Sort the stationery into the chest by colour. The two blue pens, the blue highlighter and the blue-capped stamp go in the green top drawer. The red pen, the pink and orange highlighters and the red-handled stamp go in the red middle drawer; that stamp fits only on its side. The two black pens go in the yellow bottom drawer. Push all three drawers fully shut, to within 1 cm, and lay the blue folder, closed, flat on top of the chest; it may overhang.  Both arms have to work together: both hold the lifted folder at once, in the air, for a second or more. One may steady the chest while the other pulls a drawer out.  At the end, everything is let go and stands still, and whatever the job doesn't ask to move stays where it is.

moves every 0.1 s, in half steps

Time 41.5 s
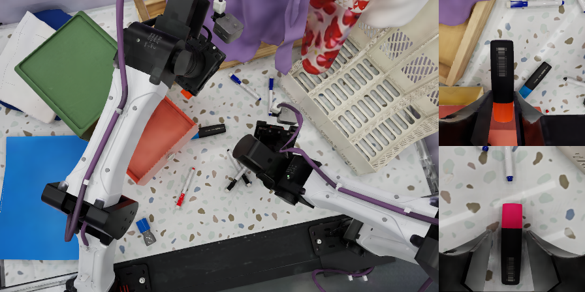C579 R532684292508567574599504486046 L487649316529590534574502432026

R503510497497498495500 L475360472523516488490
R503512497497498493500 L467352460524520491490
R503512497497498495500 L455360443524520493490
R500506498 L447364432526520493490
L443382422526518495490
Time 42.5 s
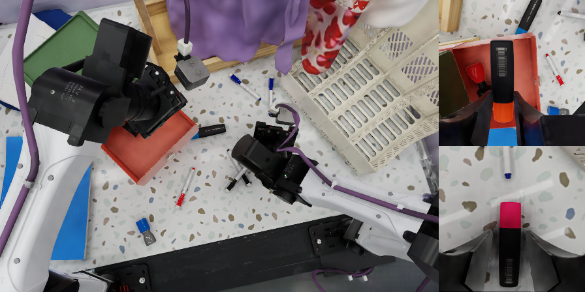C579 R532685292509567573599502486046 L469636291529591529561506421026

L453450451529510498490
L451456451529510500490
R500500500500500500460 L460476465529508498490
R498500500500500500460 L473496482527506498490
R500500500500500500468 L487518503526504495490
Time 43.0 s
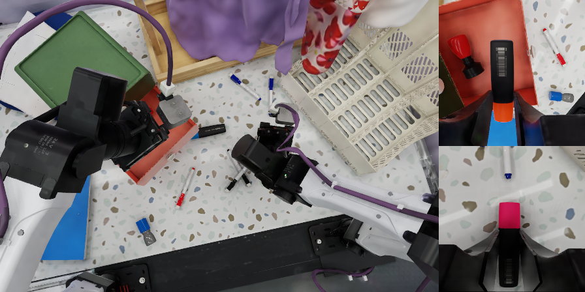C579 R532685292509567573599502486026 L461641278528592529556509418026

R500500500500500500475 L498526520526502495490
R500500498500500500475 L502526529528500494490
R500500498500500500475 L505516534530500492490
L505492536532500493490
L506480538533500491490
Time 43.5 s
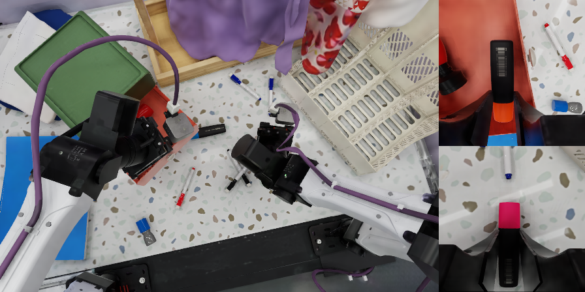C579 R532685292509567573599502486026 L460656276527592527555508417026

L506476538530500492490
L505478534528498492490
L504476531526498493490
L504470529526498493490
L504466529526498493490
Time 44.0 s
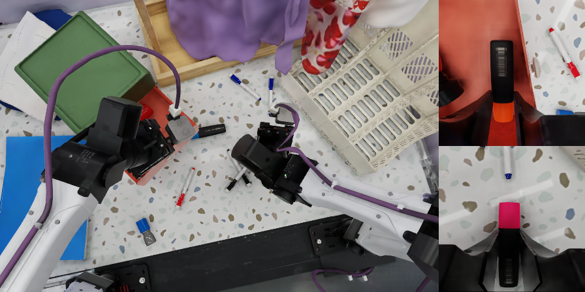C579 R532685292509567573599502486026 L460661277528591529555510417026

L504466529524498493490
L502466529524500495490
L502468527524500495490
L502468527522500494490
L503464525522498494490
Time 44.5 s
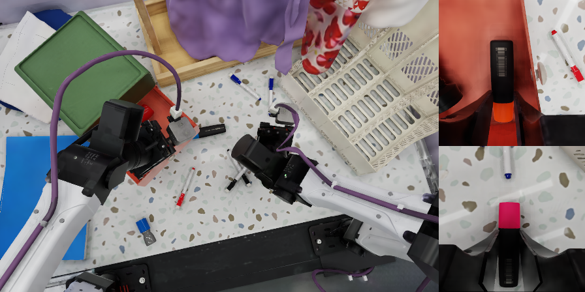C579 R532685292509567573599501487026 L460664277528591531556511417026

L503458525522498494490
L503456525522498494490
L501456523522500494490
L501456523520500494490
L502460521517500495490
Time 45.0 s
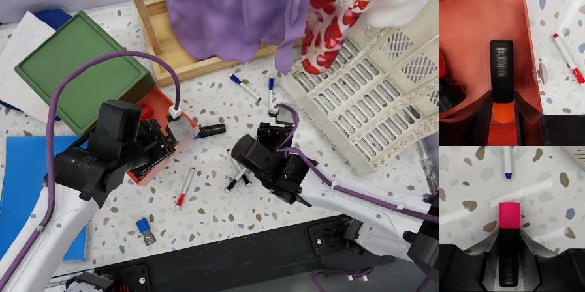C579 R532685291509567573599501487026 L461661279530589535556513418026

L501470516513498497490
L499482514509498498490
L500490510
L498492508
L501494504
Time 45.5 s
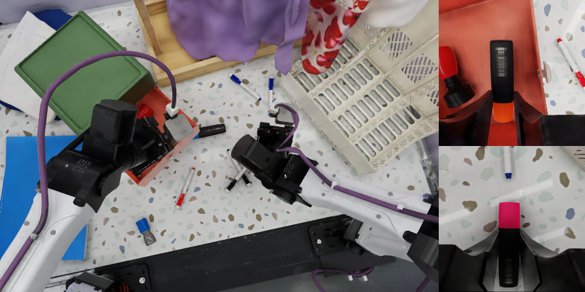C579 R532685291509567573599501487026 L461659280530587539556516419026

L502494502
L502494502
L502494502
L502496502
L502496502
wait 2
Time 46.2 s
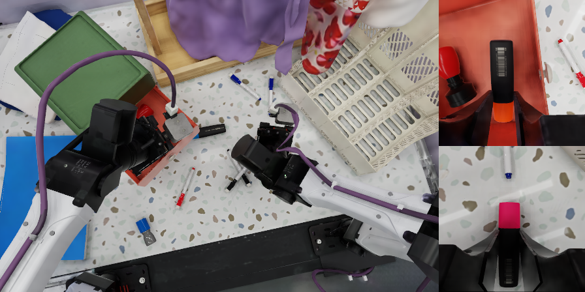C579 R532685291509567573599501487026 L461659281530587539556517419026

hold
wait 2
L500502498498500500514
L500502498498500500514
L500502498498500500513
hold
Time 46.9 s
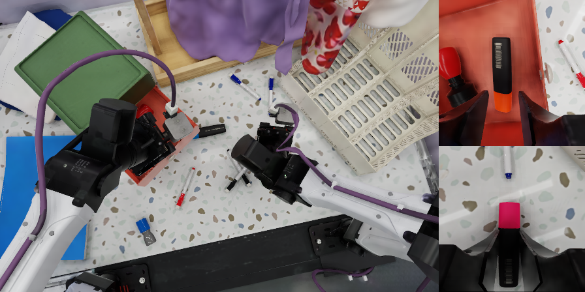C579 R532685291509567573599501487026 L461658281530587540556517419039

hold
hold
hold
L500478498
L498452498
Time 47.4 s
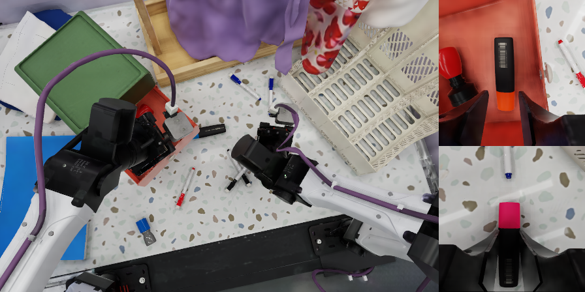C579 R532685291509567573599501487026 L461656281531586540556518419039

L504426493
L506420483495500503500
L506434471491500504500
L515442458489500506500
L525448448488498508500
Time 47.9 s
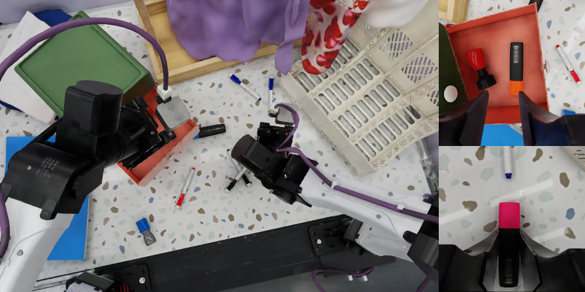C579 R532685291509567573599501487026 L462640283531584544557520421039

L535448442488498508500
L535446442490498508500
R498476500 L532450443490494508500
R498450498500496500490 L530454443490490508500
R487422495504484501490 L530480443491486504500
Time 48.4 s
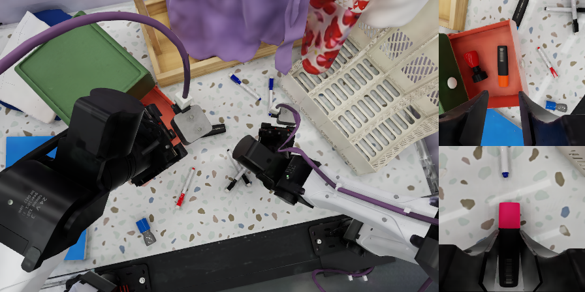C579 R533682291509568573599501487026 L472624274532584545556521420039

R472402496507474504490 L526504446492482500500
R471416494507472504490 L515524456492480500500
R466426489506462499490 L509546459495476493500
R461434483506454499490 L507566465501472486500
R451428479506446499490 L506586471504470480495
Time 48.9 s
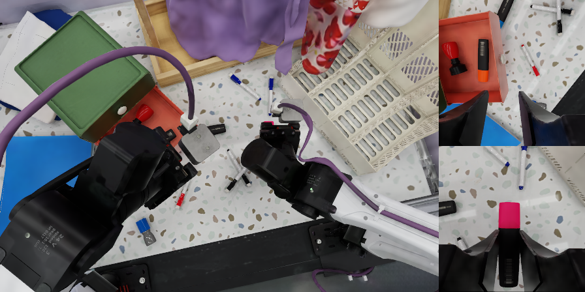C579 R529668290496562578600504502026 L474628266530584545564517425039

R443418480509440504490 L512588484509470477495
R439416481511438504490 L517584497514470474495
R435412480511436506490 L520582504514470472500
R428406481512436509490 L522582505514470470500
R424402482514434511490 L520580504514472470500
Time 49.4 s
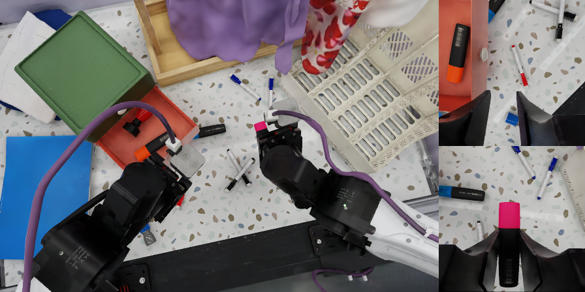C579 R523653285469557576593504536026 L474648260532579552578509439034

R423400480516434512490 L520580502516472471500
R423400478516432512490 L520580502516472471500
R425400478516434512490 L518578502516472471500
R431404479516438512490 L518570504516472473500
R442418484512448511490 L515552507515476477500
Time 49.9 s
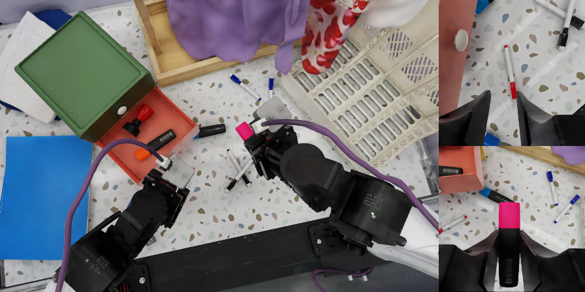C579 R514639281443551565576503565026 L474664256534572561587501451034

R452430486510454510490 L514540509515480479494
R458440487508460510490 L512532511512482482494
R460446485509464508490 L509532506509484486500
R464448488507468508490 L508530502508488490500
R467452491506472509490 L504530501508490491500
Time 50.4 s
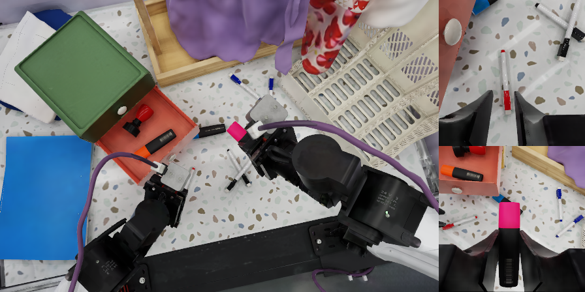C579 R510632279432548556564501577026 L476670257535566567591495458028

R469456493506476509490 L500530498506490493500
R473466494504480509490 L500524500505492495500
R473464494505480507490 L500522498505492495500
R472458496504480509490 L501524496505492495500
R472456498506480509490 L499528494503494497500
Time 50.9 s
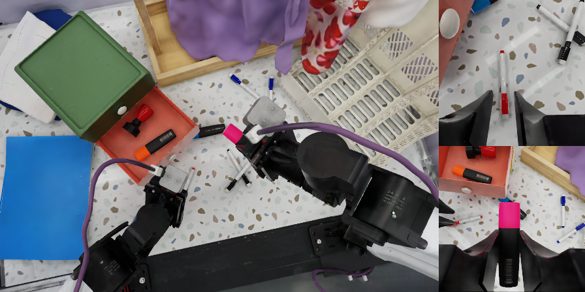C579 R509629278428546552558500581026 L476673256535563569592492461028

R474464499504484509490 L497524495502494498500
R476474499503486507490 L497518497
R477478501503490507490 L497516497
R477476503503490507490 L497518495
R479476504502492509490 L495520495
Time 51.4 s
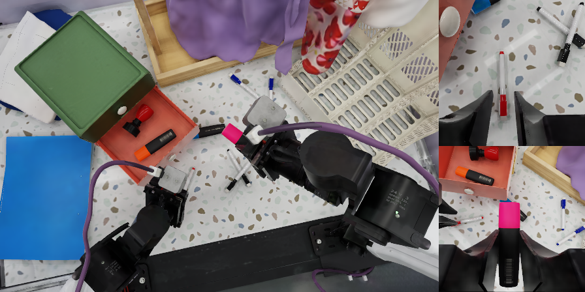C579 R509628278427546550557500582026 L477673257535562570592490463028

R479476504502492509490 L495520495
R481478504503492507490 L495518495
R483484503503494507490 L497512497
R487488503503496505490 L500506500
R491490502 L498504500
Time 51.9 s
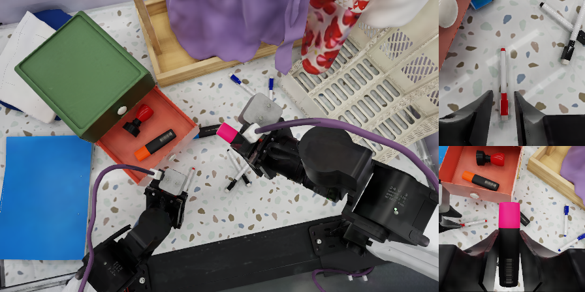C579 R506626278424544547553501585026 L476675256534562571593492463028

R497494503
R500496502
hold
hold
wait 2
L503518505492500509500
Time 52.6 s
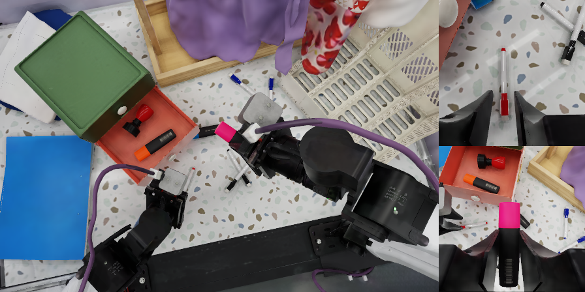C579 R506625278423543547553501585026 L476675256533562571593492464028

L509532508485500513500
L508530510487500514500
L515512517490500510500
L518496522495500505500
L518498522495500505500
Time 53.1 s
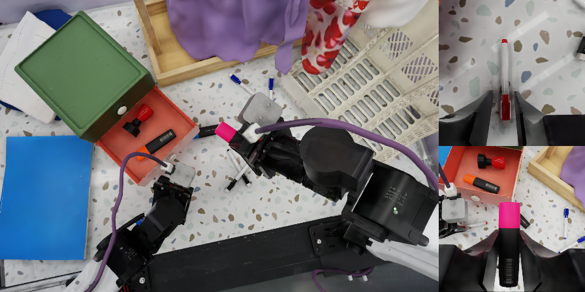C579 R506625278423543547553501585026 L476683256527572564593497464028

L511504517494500507500
L507504514495500505500
L509496514
L509488514
L508490512500500500500
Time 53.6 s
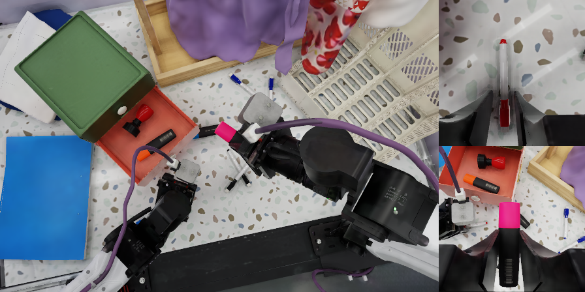C579 R506625278423543547553501585026 L477685257525575562593499464028

L508494512498500502500
L508496512
L506500509497500503500
L503502507
L503504507495500503500
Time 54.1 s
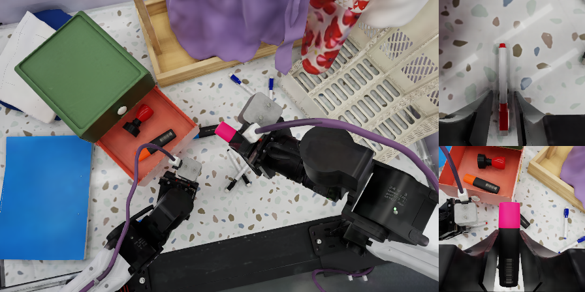C579 R506625278423543547553501585026 L477685258524575562593499464028

L501504504
L502504502495500503500
L500504500495502503500
L498504500495500503500
L498504500495500503472
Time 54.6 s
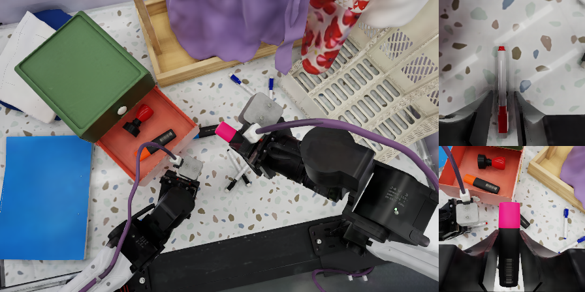C579 R506625278423543547553501585026 L478685258524575562593499465028

L500504498495502503472
L497504495495502503484
L495504495495502503493
L495504495495502503493
L495504495497502503493
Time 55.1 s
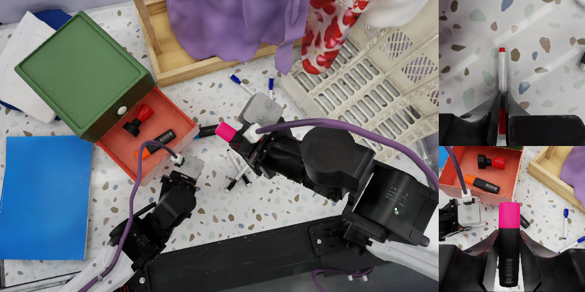C579 R506625278423543547553501585026 L478685259524575562593499464008

L495504495
L495504495
L495504495
L495504495
L495504495
L495504495
L497502495
L497504495
L497502497
hold
L500476498
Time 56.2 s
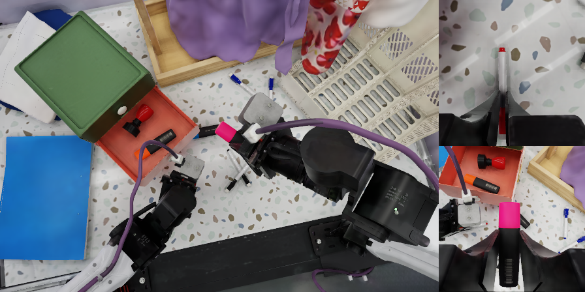C579 R506625278423543547553501585026 L478685259524575561593500464008

L500450498
L511410498498502502493
L529372506503506497493
L552342517506510493493
L558338514506514493493
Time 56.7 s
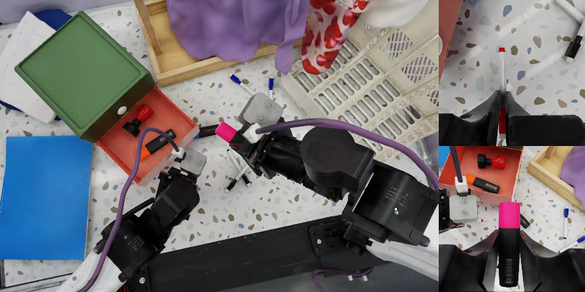C579 R506625278423543547553501585026 L479669258521580557593502462008

L551348509502518498493
L541358509502522500493
L520380521503526505493
L506398530505528505493
L487420544507532506493
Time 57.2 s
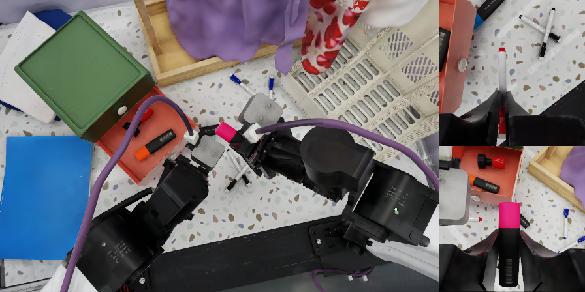C579 R506625278423543547553501585026 L484647260526580553587504451008

L473428558510532502493
L467438567514534501493
L469442571519538498493
L472446574521540496493
L471446580524542495493
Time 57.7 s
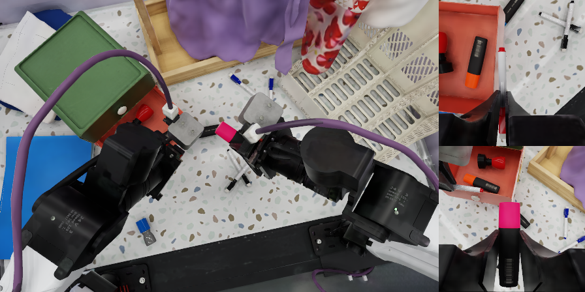C579 R506625278423543547553501585026 L472639270529583548578508438008

L472444584524542495493
L472442586526542495493
L472444584526544495493
L472446582526544495493
L482474568526538493493
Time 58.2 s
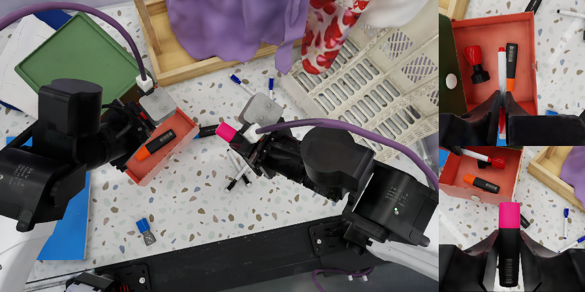C579 R506625278423543547553501585026 L461635282537581545565511425008

L490502555524532493493
L506530538522524492493
L513546533520516492493
L515548536522510492493
L514538540527508489493
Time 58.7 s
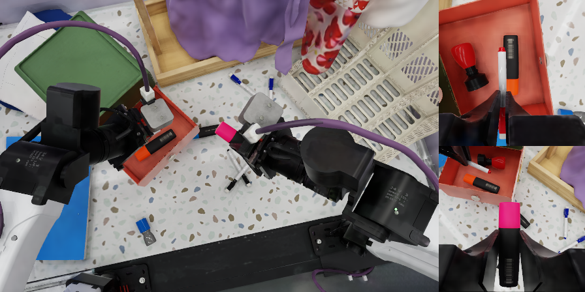C579 R506625278423543547553501585026 L458648281541584537557508418008

L515508546531506488493
L514500548533504489493
L514492548533502489493
L515498544531502488493
L514490542529502490493
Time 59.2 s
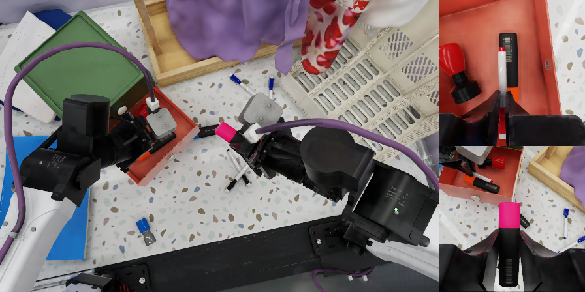C579 R506625278423543547553501585026 L458658281542583537557509418008

L513484544529502490493
L513480544529502490493
L514482542529502490493
L512484539526502491493
L512484539526502491493
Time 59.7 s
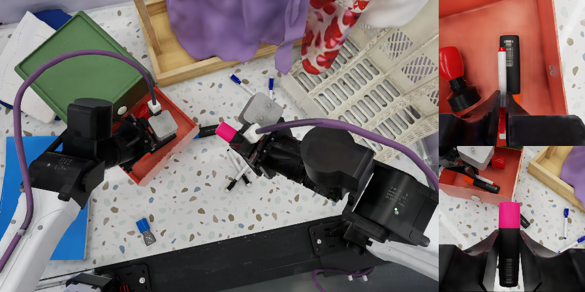C579 R506625278423543547553501585026 L458660283542581540557511418008

L511488535522502492493
L510492531520502492493
L509490526518502494493
L507490524516502493493
L507488524516502493493
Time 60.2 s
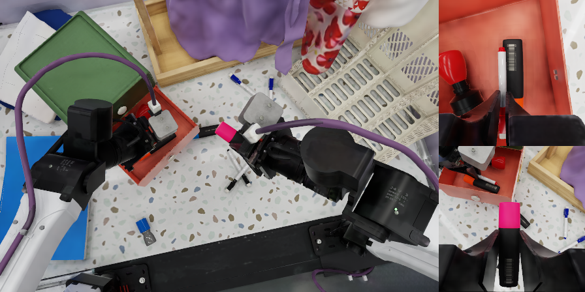C579 R506625278423543547553501585026 L459661284543580542556513418008

L508490522516502493493
L508488522516502493493
L508488522515502495493
L508488522513502495493
L508490520511500496493
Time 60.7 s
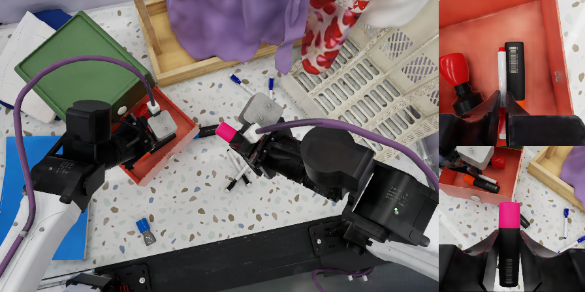C579 R506625278423543547553501585026 L459661285545578545556515419008

L506490518509500496493
L503490513507500497493
L504492509
L503492507
L501494504
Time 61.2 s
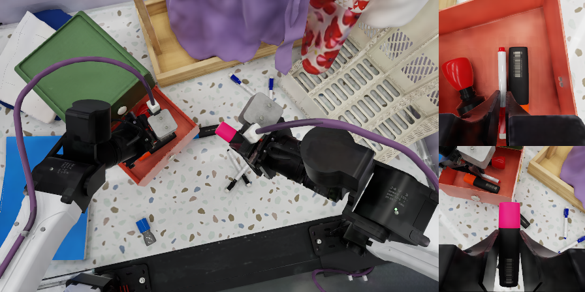C579 R506625278423543547553501585026 L459660286545576547556516419008

L502494502
L502496502
L500496502
L500496502
L500496502
L500496502
L500496502
L500496502
L500496502
L500496502
L500496502
L500496502
L500496502500500500514
L500496502500500500514
L502496502500500500512
